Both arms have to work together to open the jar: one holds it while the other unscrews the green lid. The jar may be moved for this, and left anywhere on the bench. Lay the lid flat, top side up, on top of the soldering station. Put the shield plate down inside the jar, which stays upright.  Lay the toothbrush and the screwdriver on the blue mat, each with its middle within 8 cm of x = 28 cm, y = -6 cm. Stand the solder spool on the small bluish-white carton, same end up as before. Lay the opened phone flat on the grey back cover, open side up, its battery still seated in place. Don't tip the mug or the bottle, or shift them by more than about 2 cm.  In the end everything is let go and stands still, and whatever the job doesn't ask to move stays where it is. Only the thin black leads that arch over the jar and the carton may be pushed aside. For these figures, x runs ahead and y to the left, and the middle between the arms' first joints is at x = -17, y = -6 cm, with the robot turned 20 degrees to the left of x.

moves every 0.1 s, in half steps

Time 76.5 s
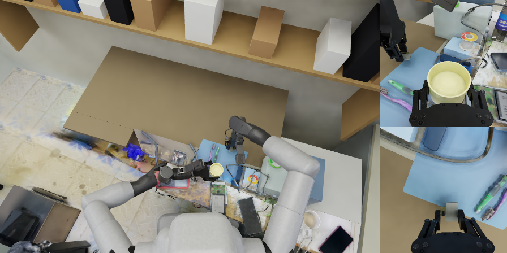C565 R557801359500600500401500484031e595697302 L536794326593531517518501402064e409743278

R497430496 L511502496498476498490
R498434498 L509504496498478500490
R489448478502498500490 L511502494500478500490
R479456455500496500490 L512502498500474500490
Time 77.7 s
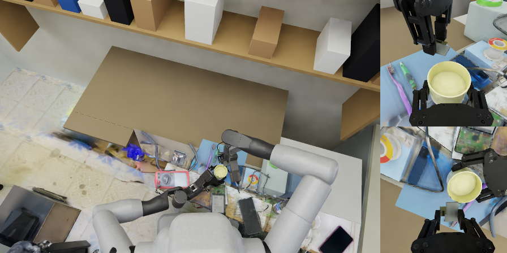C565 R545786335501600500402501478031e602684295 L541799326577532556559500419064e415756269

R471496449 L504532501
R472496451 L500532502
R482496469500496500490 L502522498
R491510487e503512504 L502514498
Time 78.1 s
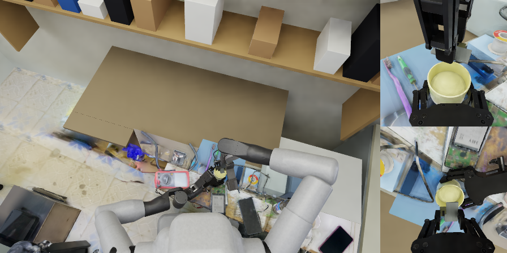C565 R540786326501600500403501476031e602683295 L541805327576532556559500419064e417758268

R498522498e503520505 L504508499
R497526496 L502506498
R498520500 L502504498
R498518500 L502504498
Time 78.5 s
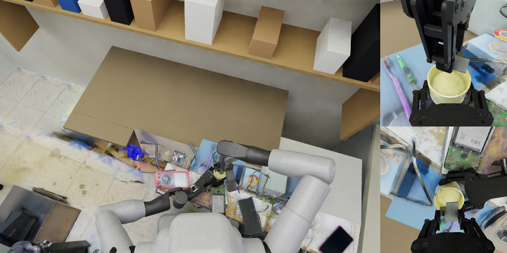C565 R540789326501600500403501476031e602686296 L541806327576532556559500419064e417758268

R500516500 L502506498
R500516500 L504504497
R500516500 L502504498
R498514500 L502506498
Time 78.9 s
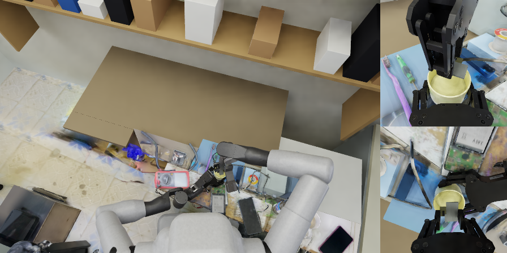C565 R540793326501600500403501476031e602688296 L541806327577532556559500419064e418758268

R498508500 L502506498
L501506496
L499504496
L499504496
L499504496
L500504498
L500504498
L500504498
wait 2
R502516500
R502528500
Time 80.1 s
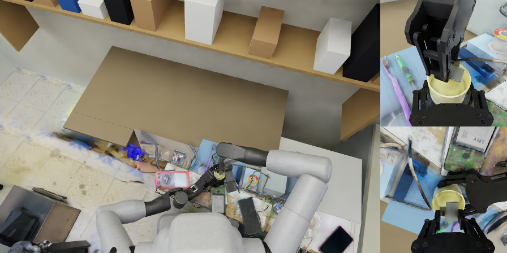C565 R540795326501600500403501476031e601689297 L542806327577531556559500419064e418758268

R501530496
R502524498
R502520500
R502518500
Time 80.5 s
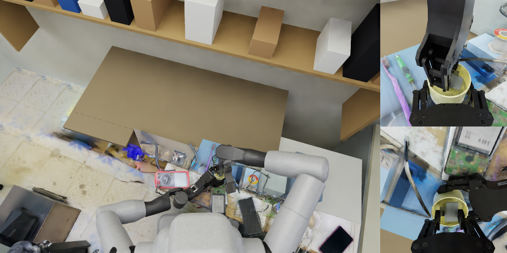C565 R540800326501600500403501476031e600692298 L542806327577531556559500419064e418758268

R500516498
R500514498
R500514500
R502512500e506516499
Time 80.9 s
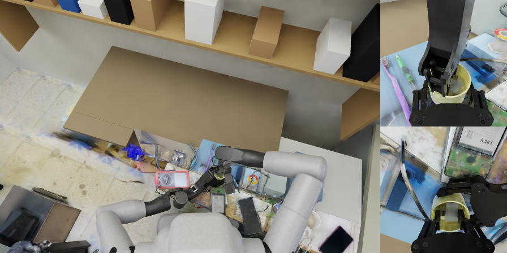C565 R540803326501600500403501476031e600694299 L542806327577531556559500419064e418758268

R502506500e508512498
hold
hold
hold
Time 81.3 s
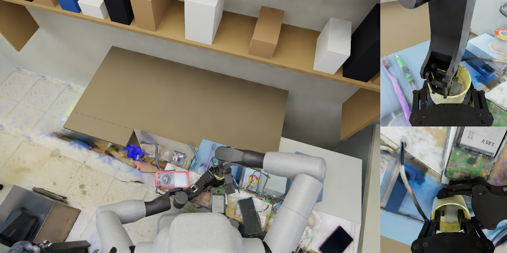C565 R540804326501600500403501476031e600695299 L542806327577531556559500419064e418758268

R500498500500500502514 L500502498500500500514
R500498500500500502506 L500502498500500500510
L500502500500500500509
L501492506
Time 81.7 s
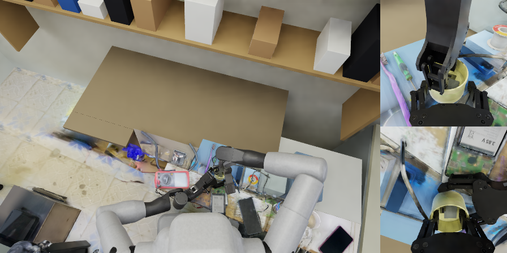C565 R541804326500600500403500476036e601695298 L542808326577532555558500419072e418758268

L499492506
L499492506
L501494504
L500496502
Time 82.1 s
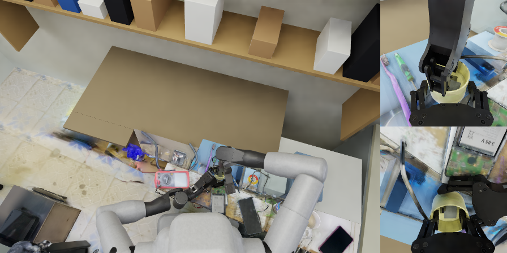C565 R541804326500600500403500476036e601695298 L542807326577532556559500419072e417758268

hold
R500472500 L486478489
R500446500 L469460478
R500426508 L455442470
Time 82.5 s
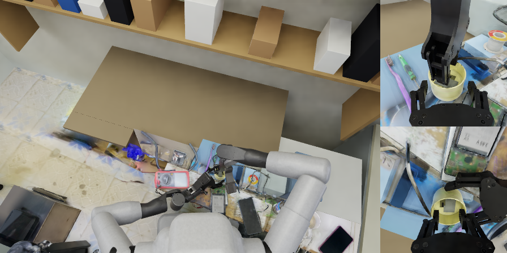C565 R541797326500600499403500476036e602691297 L538802323577531556559500419072e412755266

R502424512 L450432465
R505418524 L445420460
R508412531 L443414458
R508430531 L464446474e460474471
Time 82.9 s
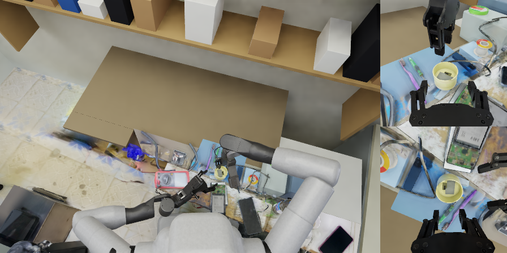C565 R541781329500600499403500475036e604684294 L527787316577531556559500419072e400747262

R507454523 L488482492e487496484
R505472513 L499504496
R502478512 L500504498
R504482509
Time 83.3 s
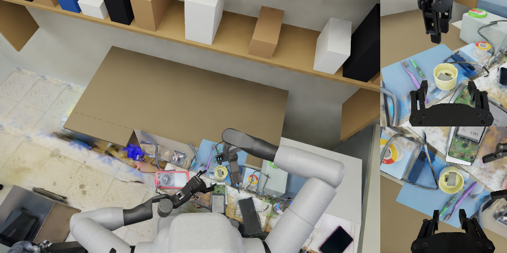C565 R542775331500600500403500475036e604680292 L527785315577531556559500419072e399747260

R504484507e489474496
R502484508e487472496
R505484507
R504486507
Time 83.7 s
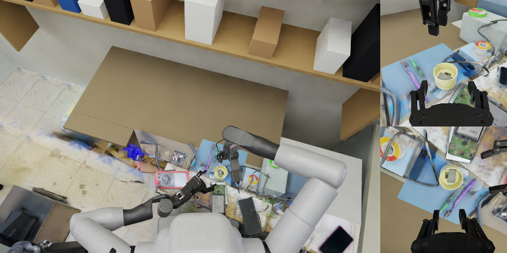C565 R542772332499600500403499475036e603677291 L527786315577531556559500419072e399747260

R503492505
R503498504
hold
hold
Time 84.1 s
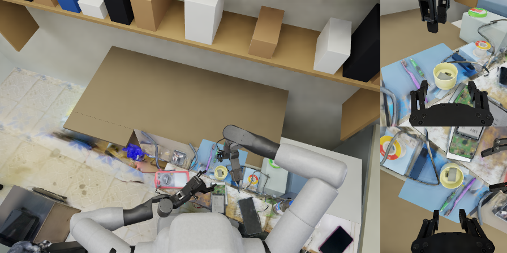C565 R543771333500600500403500476036e603677291 L527786315577531556559500419072e399747260

hold
hold
hold
hold
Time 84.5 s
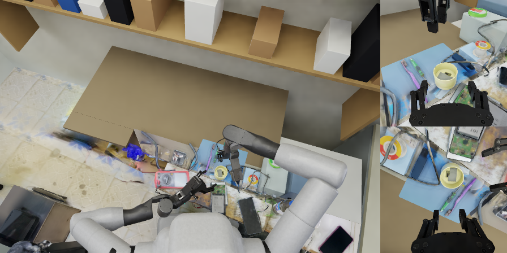C565 R543771333500600500403500476036e603676291 L527786315577531556559500419072e399747260

hold
hold
hold
hold
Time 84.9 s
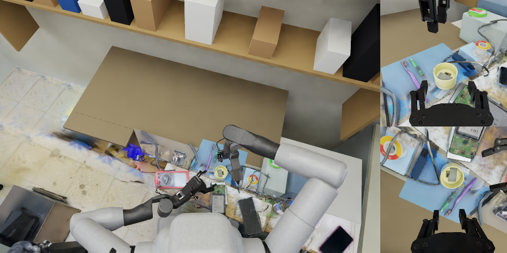C565 R543771333500600500403500476036e603676291 L527786315577531556559500419072e399747260

hold
hold
hold
hold
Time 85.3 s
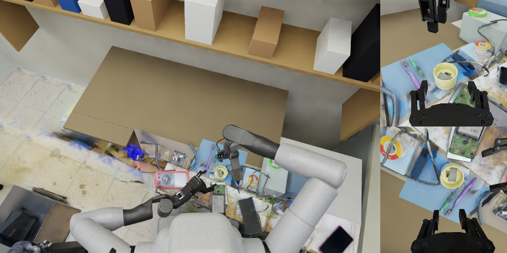C565 R543771333500600500403500476036e603676291 L527786315577531556559500419072e399747260

done
